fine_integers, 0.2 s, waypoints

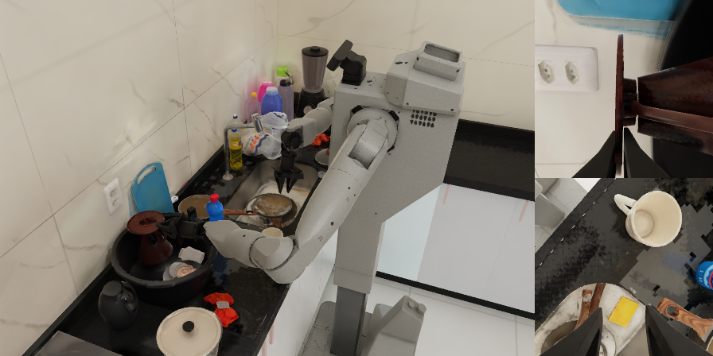R 316 41 406, -1 30 -95, 71 67 21, 34. L 662 400 395, 99 10 -6, -5 -4 -100, 5. Camera -195 1475 1504, 31 -76 -56, -93 -38 0
31645,4108,40561,-11557,-27557,-4190,3356,66186,39959,39457,-13211,11556,-11350,522

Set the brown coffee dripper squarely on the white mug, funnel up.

31617,-502,43487,-12150,-26493,-5121,3394,63136,41152,43439,-12832,10957,-11565,0
